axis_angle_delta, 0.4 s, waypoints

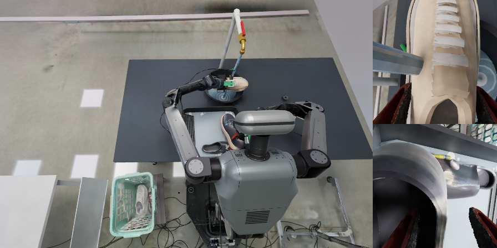R 220 -50 140, -31 43 -84, -6 88 47, 44. L 581 -17 204, 40 -61 -68, -84 5 -54, 54. Camera -67 288 1166, 36 -2 -93, -6 -100 0

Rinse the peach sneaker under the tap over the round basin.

right position: 1.0 -1.3 2.5; rotation: -0.09 -0.99 -0.07 0.4; gripper: 4.9
left position: 0.0 0.0 0.0; gripper: 1.5
